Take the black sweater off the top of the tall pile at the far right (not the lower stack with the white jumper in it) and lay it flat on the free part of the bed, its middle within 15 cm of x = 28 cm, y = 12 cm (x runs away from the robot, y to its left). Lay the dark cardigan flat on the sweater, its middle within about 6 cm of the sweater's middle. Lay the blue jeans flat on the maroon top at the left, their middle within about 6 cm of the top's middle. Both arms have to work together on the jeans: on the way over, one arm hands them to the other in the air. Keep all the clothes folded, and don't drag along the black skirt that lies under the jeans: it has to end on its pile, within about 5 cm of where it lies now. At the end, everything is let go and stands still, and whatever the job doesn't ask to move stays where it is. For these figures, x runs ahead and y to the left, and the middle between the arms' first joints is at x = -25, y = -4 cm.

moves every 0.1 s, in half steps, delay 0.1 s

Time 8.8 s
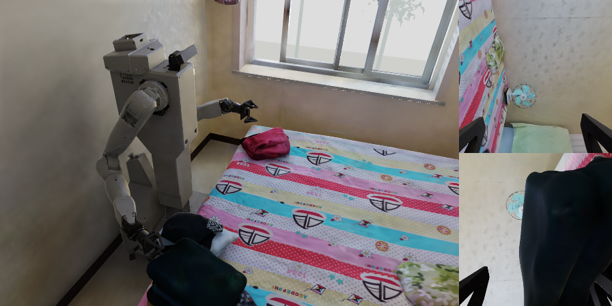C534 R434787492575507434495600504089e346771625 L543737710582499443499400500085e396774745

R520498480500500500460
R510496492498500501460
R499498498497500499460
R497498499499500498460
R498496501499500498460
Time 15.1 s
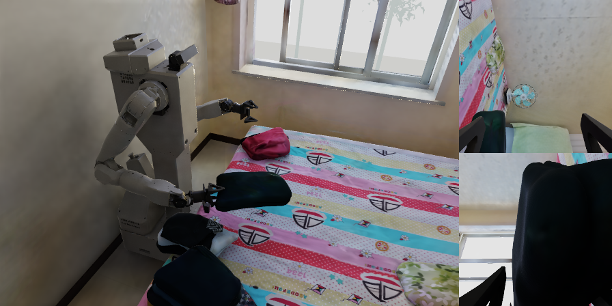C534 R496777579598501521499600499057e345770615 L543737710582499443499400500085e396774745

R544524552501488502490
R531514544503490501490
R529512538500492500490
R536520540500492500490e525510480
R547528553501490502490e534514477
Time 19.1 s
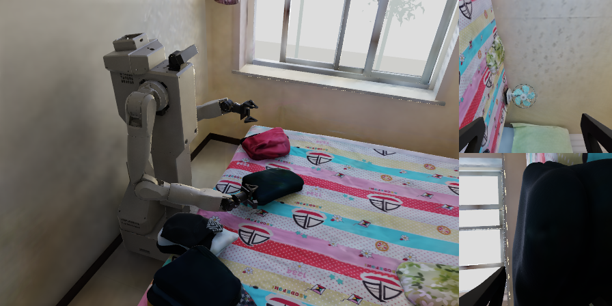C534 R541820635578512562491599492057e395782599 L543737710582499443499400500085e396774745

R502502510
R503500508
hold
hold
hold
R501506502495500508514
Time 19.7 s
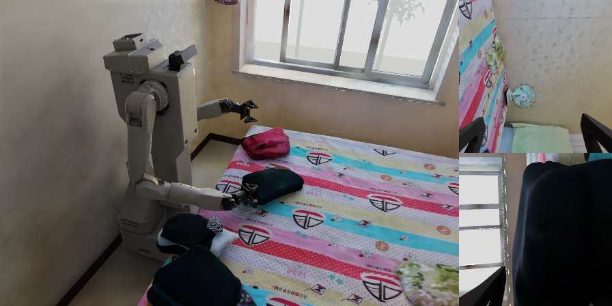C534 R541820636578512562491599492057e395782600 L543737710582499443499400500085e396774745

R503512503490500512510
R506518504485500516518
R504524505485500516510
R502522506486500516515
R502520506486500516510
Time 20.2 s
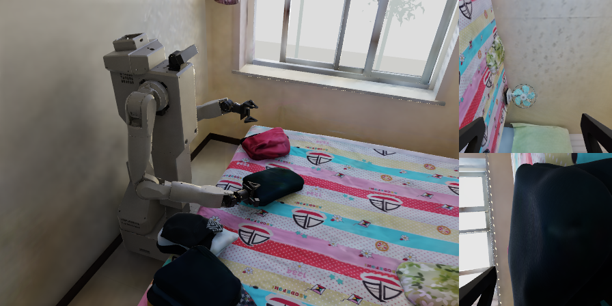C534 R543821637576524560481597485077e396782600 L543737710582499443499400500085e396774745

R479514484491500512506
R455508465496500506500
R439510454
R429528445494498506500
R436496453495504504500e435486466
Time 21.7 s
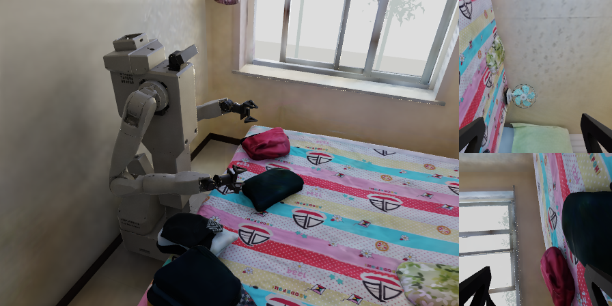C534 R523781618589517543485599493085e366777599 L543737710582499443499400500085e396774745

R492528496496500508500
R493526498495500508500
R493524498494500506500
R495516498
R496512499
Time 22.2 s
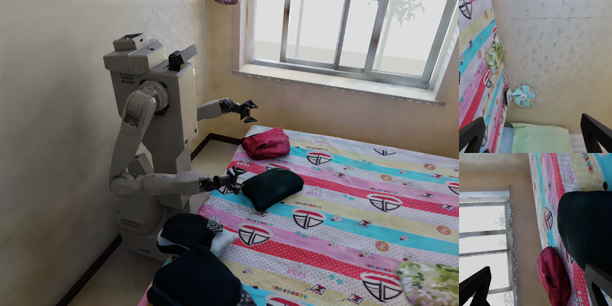C534 R523783618588519543483598491085e366777599 L543737710582499443499400500085e396774745

R497508499
R500504500
hold
hold
hold
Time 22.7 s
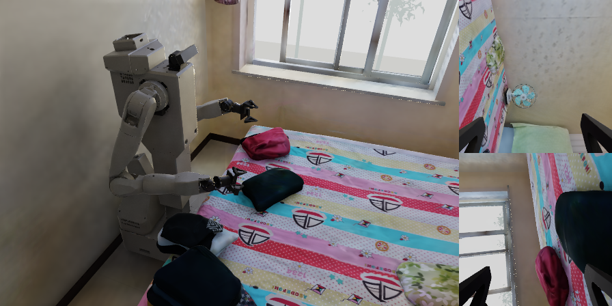C534 R522784618588520543483598491085e366777599 L543737710582499443499400500085e396774745

R494494470495506504500
R489488440489510506500
R485480424488514507500
R487480424486514507500
R486480433488512507500
R486482433488512507500
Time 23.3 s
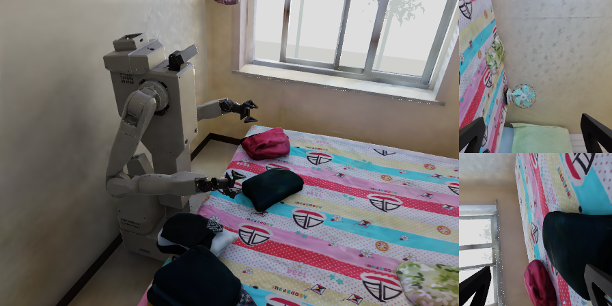C534 R520782603590529532475595483085e363775595 L543737710582499443499400500085e396774745

R485482429488512507500
R487480428487512505500e491494488
R487480428487512505500e493494492
R486482433488512507500
R486482433486512507500
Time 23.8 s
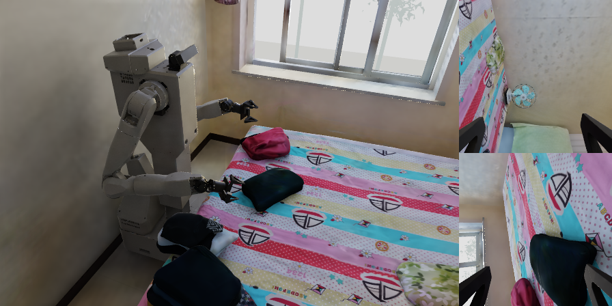C534 R516779585591538518467591476085e361773591 L543737710582499443499400500085e396774745

R486480431486512507500
R488480426486514507500
R489482428488514507500
R490482431487512505500
R491484429485512505500
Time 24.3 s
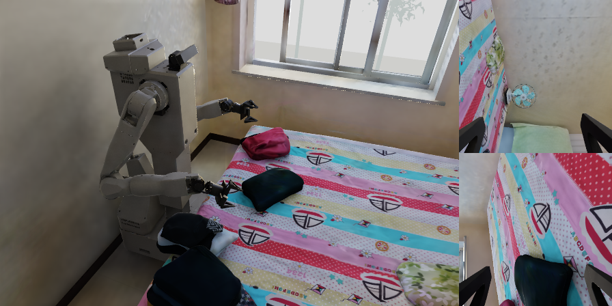C534 R513776567589546503457585470085e360771586 L543737710582499443499400500085e396774745

R492486426486512507500e509498484
R495486427486512507500e512500485
R497488427487514505500
R498492429487514505500
R498496429486512507500
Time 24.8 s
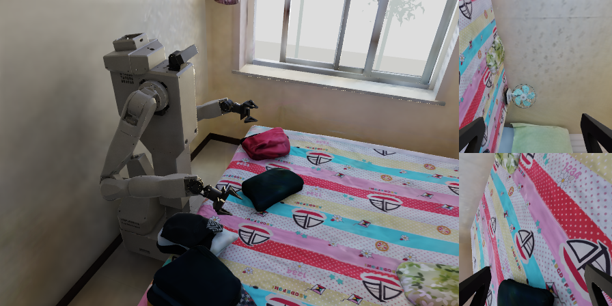C534 R511773549585551487448578465085e362770581 L543737710582499443499400500085e396774745

R501494425489508510493
R501494421492506513493
R504494424492504513500
R505498426493502515486
R507502425493502517486
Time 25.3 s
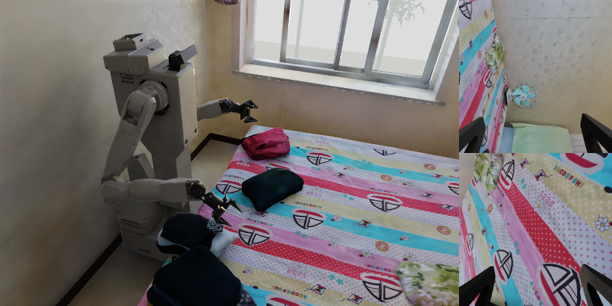C534 R510774531577559477437568462074e367767572 L543737710582499443499400500085e396774745

R507502425493502517493
R509502426495502517487e525462429
R512504428495502517487e527456427
R510506422493502517493
R513504419493502517487
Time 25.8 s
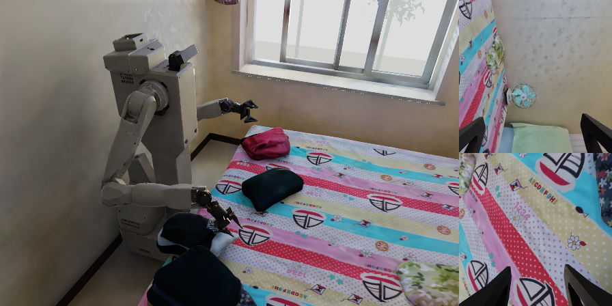C534 R511778514566570473426555461048e373760558 L543737710582499443499400500085e396774745

R515508424493502517487
R516510428495500517493e536454440
R515508424495502517487e535450438
R512504415493502517487
R513498419493504515493
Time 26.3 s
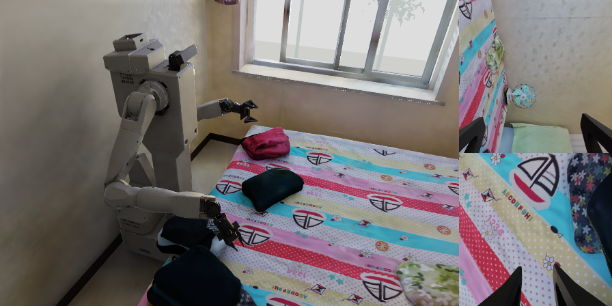C534 R514784496553579470418540460024e382752546 L543737710582499443499400500085e396774745

R512494451496502508500
R513500465498500507488e520466467
R507508468499500509488e517462464
R505498456496502508495
R507482455494502502500
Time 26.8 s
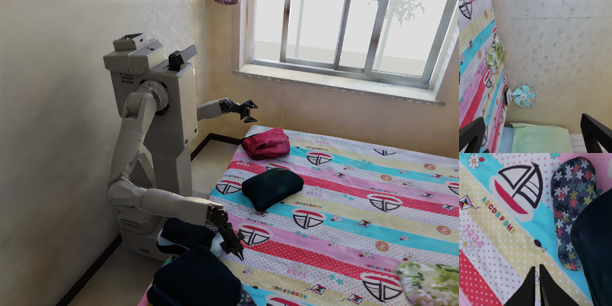C534 R515787486544584468413531460004e389745539 L543737710582499443499400500085e396774745

R509490471497500503500
R507502485e510474480
R506504487499500504500e506470476
R501494480
R502486471496502501500
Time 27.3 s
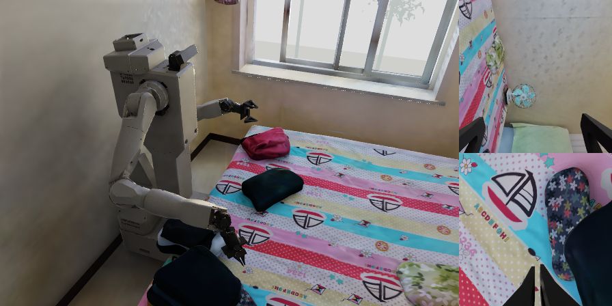C534 R516788481541585467412526460005e392741535 L543737710582499443499400500085e396774745

R507488478
R505496490e507484489
Re502484489
R501496497
R502490495
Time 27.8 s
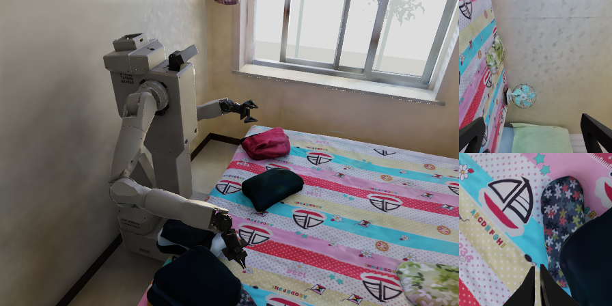C534 R517788478540585465412525460005e393738533 L543737710582499443499400500085e396774745

R503492497
R504494499
R504494499
R502496499
hold
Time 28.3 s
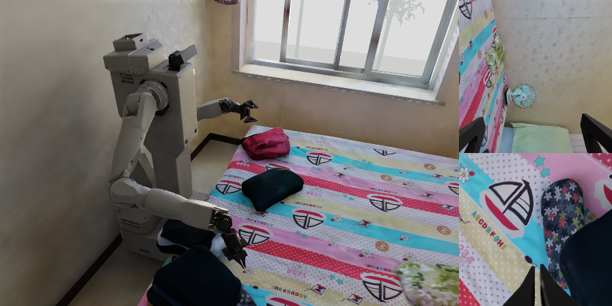C534 R517787477540585465412525460005e394738533 L543737710582499443499400500085e396774745

hold
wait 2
R509530495
R519556489
R521568488
R523574498
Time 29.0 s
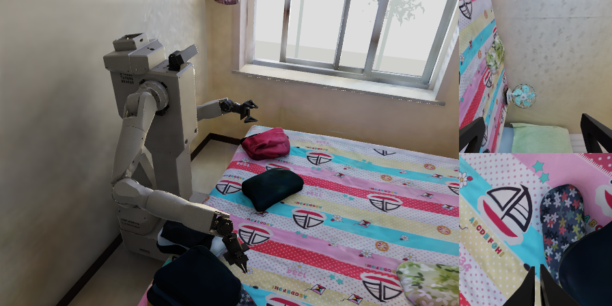C534 R519794474541584464412525460005e397740535 L543737710582499443499400500085e396774745

R521572493
R516554490
R487528494
R461512497
R435506492
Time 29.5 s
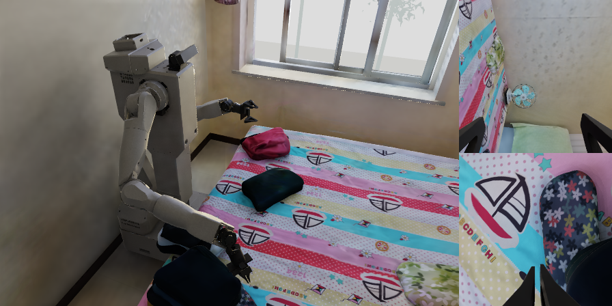C534 R521805474541584465412526460005e401744537 L543737710582499443499400500085e396774745

R421508486
R418510491
R414514493498502507500
R412518492499502509500
R412516492499500509500
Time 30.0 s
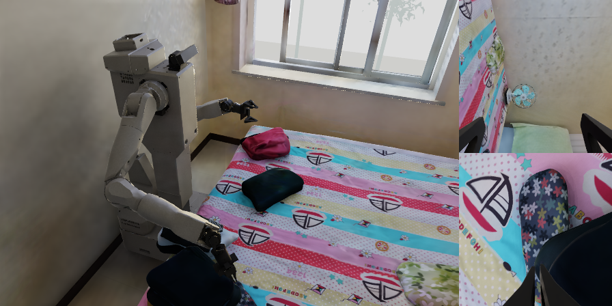C534 R507803472544583465413529460005e386738534 L543737710582499443499400500085e396774745

R413518493499500509500
R410520492499500509500
R441474496499500509500
R472428499499502509500
R496398499
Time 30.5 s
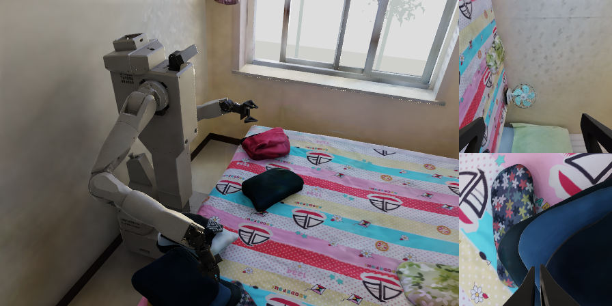C534 R491801470540585465411526461005e372728531 L543737710582499443499400500085e396774745

R513380500
R478418510501502491509
R444460520503508484509
R433498526503510486506e418504532
R412508538506512481511e395542562
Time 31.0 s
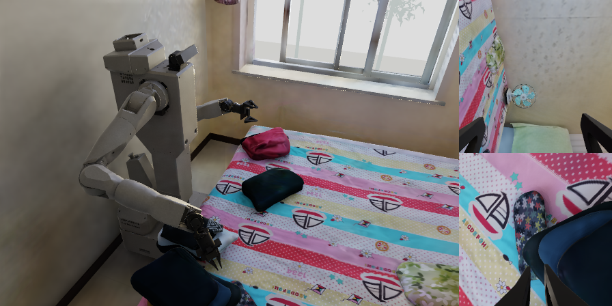C534 R491778469543582463412529462013e367717527 L543737710582499443499400500085e396774745

R399500543507516472511e375570590
R383496542505518466506e364584611
R364496541505522462511e352596637
R343500542507526461511e345606660
R357504533505524468507e369592643
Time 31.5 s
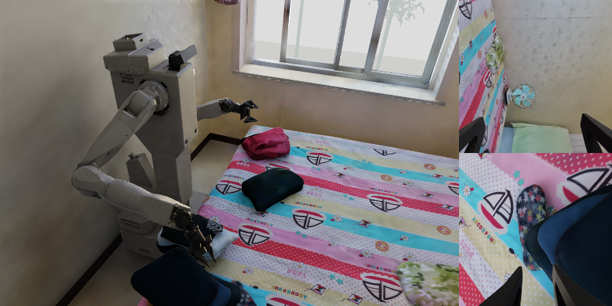C534 R484777475552577463415541467030e356725535 L543737710582499443499400500085e396774745

R351502530504524469500e373592655
R349500529503524467511e382590666
R350498533504526464510e392590677
R351498535504526464506e406588685
R350498537505526462511e415588695
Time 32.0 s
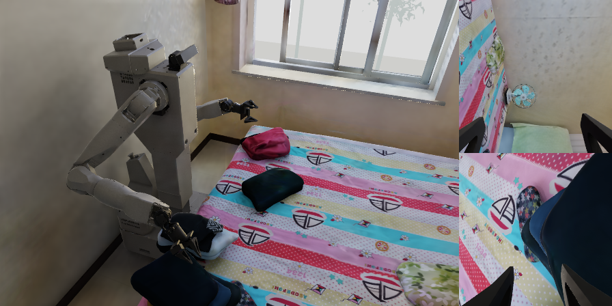C534 R467777479560569459421556476043e341738555 L543737710582499443499400500085e396774745

R349496540505526462511e428588705
R347498543505526462506e440584709
R345496543507526459511e453582717
R342496546506526457511e465578721
R343496548506526457506e478574721
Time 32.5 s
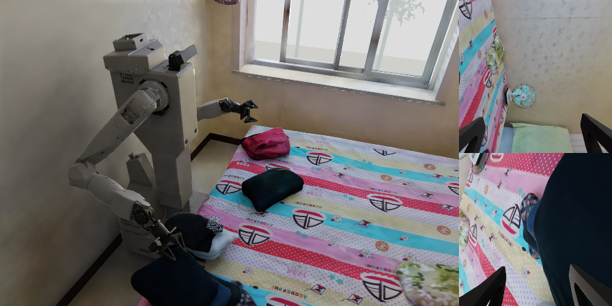C534 R451775483567558454430570485060e332749578 L543737710582499443499400500085e396774745

R341498549506528457511e489568723
R340498552505528456511e501564721
R367500544504524464506e514558686
R370500545504522464500e522552679
R370506547505524462511e532546676
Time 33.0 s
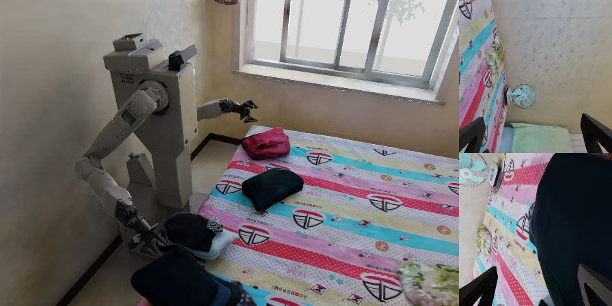C534 R434773487572546448443582494073e331758602 L543737710582499443499400500085e396774745

R372510546507524459511e538540669
R386514543506522464506e541534649
R394532543508520463506e540526634
R402546542508518463506e535518615
R431548532508514474500e525510580
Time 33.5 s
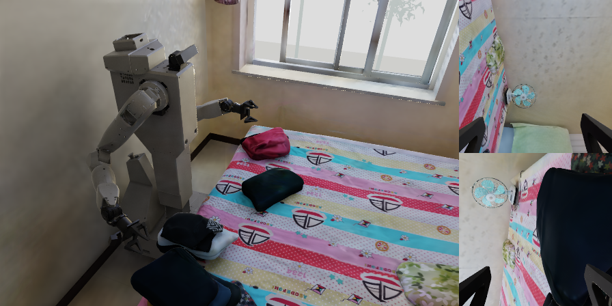C534 R414774493574529440463593500087e335764626 L543737710582499443499400500085e396774745

R452566521508510482500
R474566511507504483500
R484564508505502485500
R488564509507502489500
R493552509505502492500e494496500
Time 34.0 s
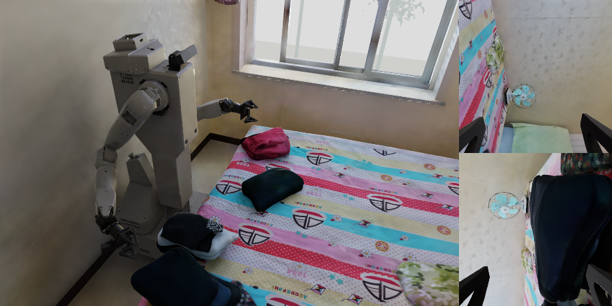C534 R404787496574520436480598507089e340766636 L543737710582499443499400500085e396774745

R496542506504500492500e488492496
R495534504
R489522500501502497500
R496518501
R497518503501500496500e492496496
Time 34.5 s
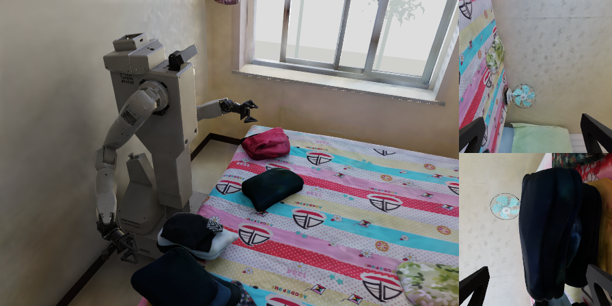C534 R403796497575517436485599509089e340765636 L543737710582499443499400500085e396774745

R499520503e491494493
R499522503504500499500
R496516501
R498510501
R498506501
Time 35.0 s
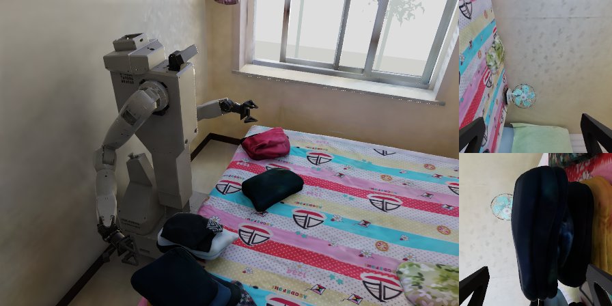C534 R403800498575516436488599510089e339765636 L543737710582499443499400500085e396774745

hold
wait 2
R526508489495502493500
R556512478491506488500
R566516476492506490500
R568506471495502491500
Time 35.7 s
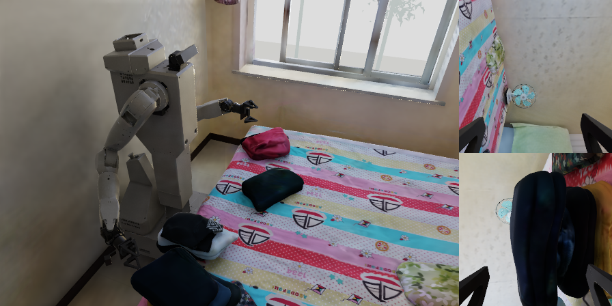C534 R407802495573511433492599507089e343768633 L543737710582499443499400500085e396774745

R557500458495502493500e526518454
R547498449495502498500e519514446
R549496453
R532496471497500499460
R517498489499500498460
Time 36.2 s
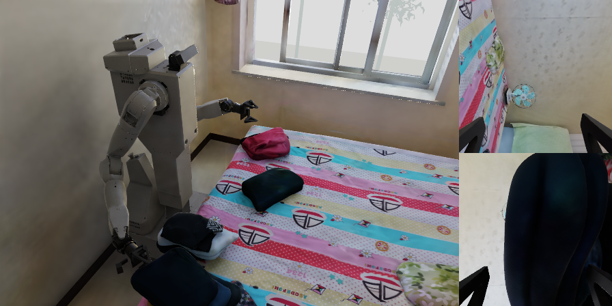C534 R420802486573505432496600503082e350773625 L543737710582499443499400500085e396774745

R504500499499500498460
R498498501499500498460
R500494500499500498460
R501492502499500498460
R500492500499500498460
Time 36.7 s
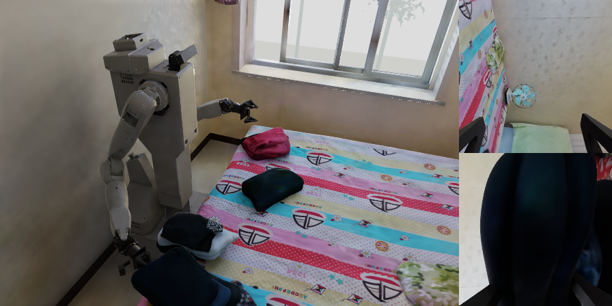C534 R422804485573507432495600504045e351773623 L543737710582499443499400500085e396774745

R500492500499500498460
R499466498497500497490
R500438500496500495490
R502418499495500493490
R501410497493500492490
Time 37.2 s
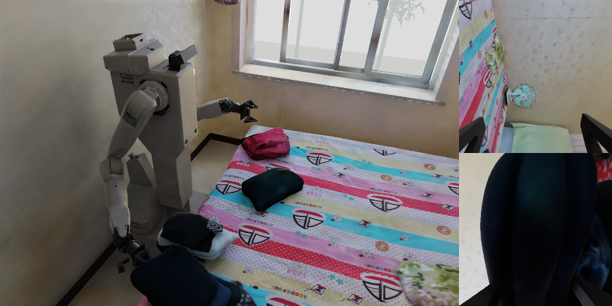C534 R421799486573507432495600505045e350773624 L543737710582499443499400500085e396774745

R506414500493498492490
R504418501494498494490
R503448501496498495490
R504474501
R504492501
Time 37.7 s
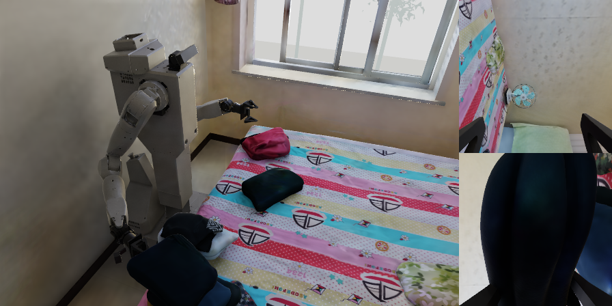C534 R421783485573502432498600501045e348772626 L543737710582499443499400500085e396774745

R504494501
R504492501
R504492499
R504492499
R502494499
R502496499
hold
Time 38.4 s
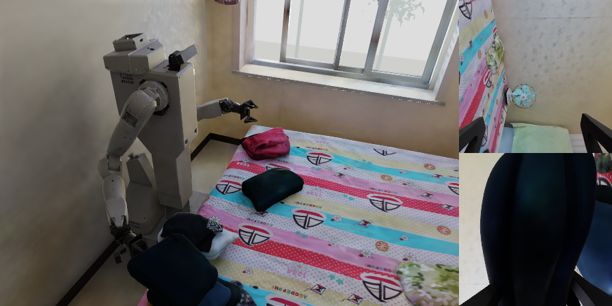C534 R421783486573501432499600501045e348772626 L543737710582499443499400500085e396774745

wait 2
R516484522
R532470542
R539460556499498498490
R522482537
R520500537503492503490e474484511
R526504544501488504490e463480505
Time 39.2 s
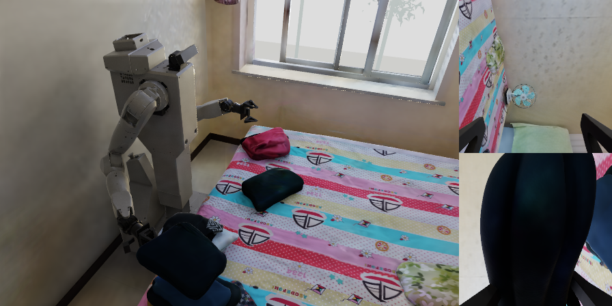C534 R429775494575499434501600500045e349771631 L543737710582499443499400500085e396774745

R538496558499482504490
R525498540499488503490
R529498538500488500490
R532500546501486502490
R541502560501482502490
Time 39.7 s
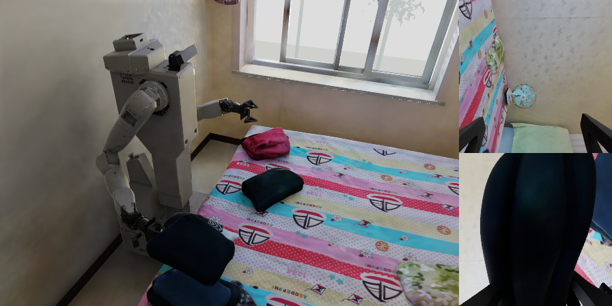C534 R438774506583500444500600500045e343768633 L543737710582499443499400500085e396774745

R531504544501486502490
R530504540500488500490
R532502546499488503490
R542500557501484502490e487490505
R531500544500488500490
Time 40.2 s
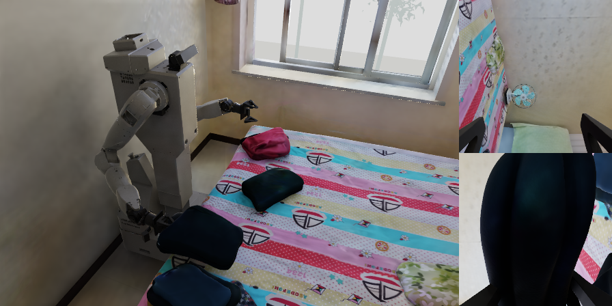C534 R447774517589500455499600500045e342767634 L543737710582499443499400500085e396774745

R528502541500488500490
R533500543501486502490
R544500556501482502490
R533500543501486502490
R530500540500488500490
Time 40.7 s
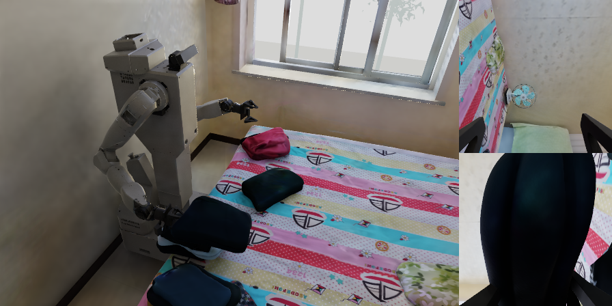C534 R457774530595500468500600500045e340766634 L543737710582499443499400500085e396774745

R533502545499488503490
R544502556499484503490
R533500543500486500490
R530500540500486500490e490496484
R535500543500488500490e491496482
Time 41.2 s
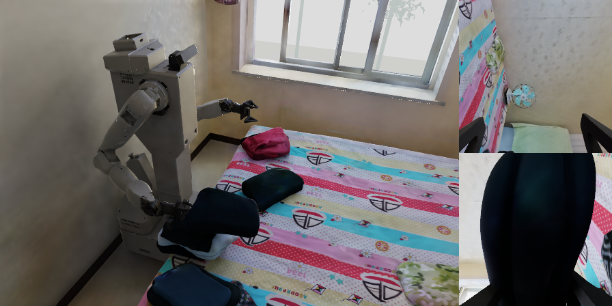C534 R466774542598500480500600500045e340766633 L543737710582499443499400500085e396774745

R546500556501484502490
R532498542501486502490
R531500538498488501490
R537500542498486501490
R548500557500484500490
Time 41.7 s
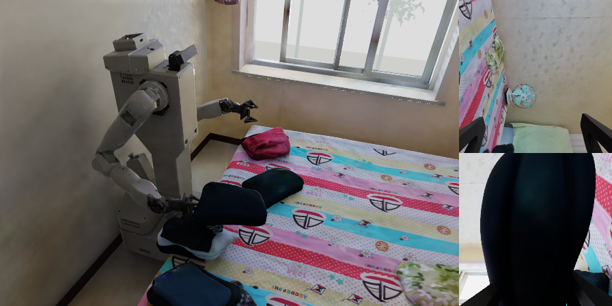C534 R474773552600501492499600499045e340766629 L543737710582499443499400500085e396774745

R535500545500486500490
R533500537500488500490e495498468
R538504541500486500490e495498457
R545506554500482500490
R531504538500488500490
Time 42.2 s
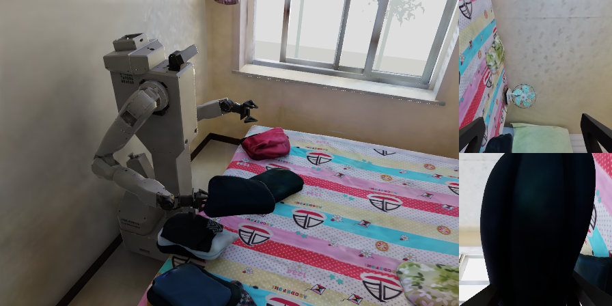C534 R484773565600500506500600499045e340767622 L543737710582499443499400500085e396774745

R531506533501490502490
R541510543499488503490e509504465
R550512554499486503490e514508457
R533504539498490501490
R532506529500492500490
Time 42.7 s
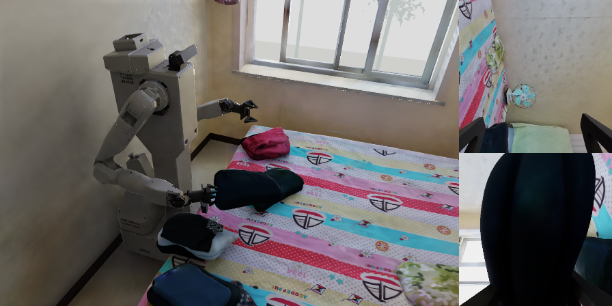C534 R494775578598501519499600500045e344769615 L543737710582499443499400500085e396774745

R541512536501492502490
R551516554501488502490e532514476
R535506538500492500490e518508474
R532506531498492501490
R539512533498492501490
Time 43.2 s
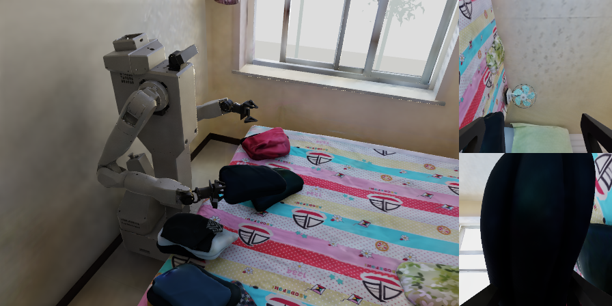C534 R503776588596501527499600500045e349772611 L543737710582499443499400500085e396774745

R553518551498490501490
R538510540500492500490
R536510534501492502490e529512485
R542514540501492502490e536512481
R553520551499488503490
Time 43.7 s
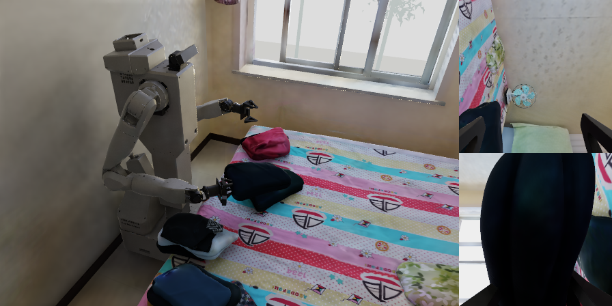C534 R512779597594502535499600499045e357775608 L543737710582499443499400500085e396774745

R536510536500492500490
R538508533500492500490
R542514540500492500490
R553518553500488500490
R538508541502492499490e538510486
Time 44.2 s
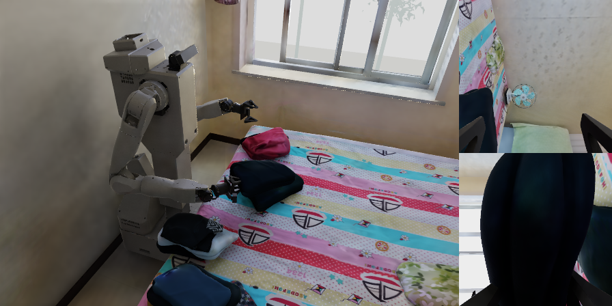C534 R522783608590503543498600498045e366778605 L543737710582499443499400500085e396774745

R539506537500492500490e539508484
R544510539500490500490
R552518545499490503490
R539508537500494500490
R537506544500490500490e544506493
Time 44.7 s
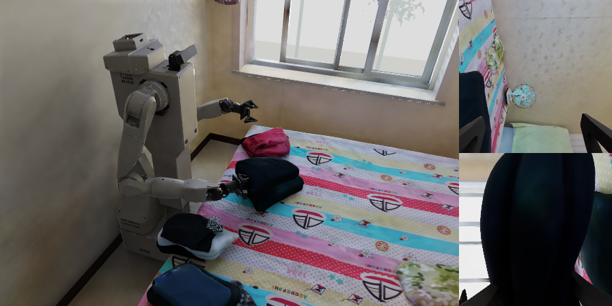C534 R532786619586504551497600497045e377781603 L543737710582499443499400500085e396774745

R544512550501488502490e553506487
R554518549499488503490
R538506529500494500490
R536514529500494500490
R538528540501490502490e549502489
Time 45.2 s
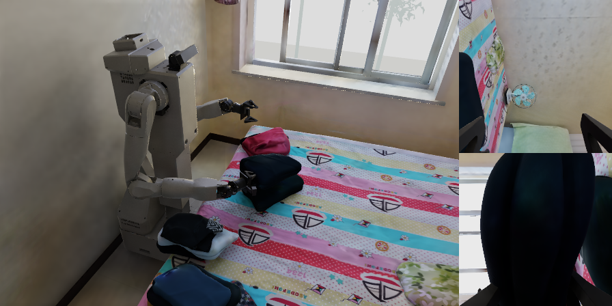C534 R541790629581505558497600497045e388782601 L543737710582499443499400500085e396774745

R532532535499492503490e543500482
R523528522497496503490
R517530507497502503490
R518540504496504506490
R510526509
